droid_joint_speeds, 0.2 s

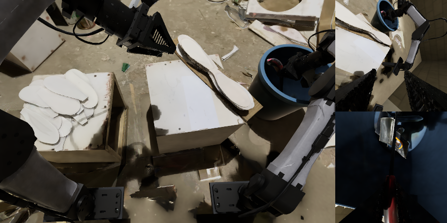R joints -37 158 131 -53 -17 93, 473 -521 -71, 32 13 -94, -75 64 -16, 22. L joints -16 107 105 -79 53 14, 318 0 250, -14 -79 -60, -52 -46 72, 60. Camera 43 7 545, 39 -3 -92, -4 -100 2

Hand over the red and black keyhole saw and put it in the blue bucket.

[0.00, 0.00, -0.01, 0.00, 0.00, 0.00, 1.00, 0.00, 0.00, 0.00, 0.00, 0.00, 0.00, 0.37]
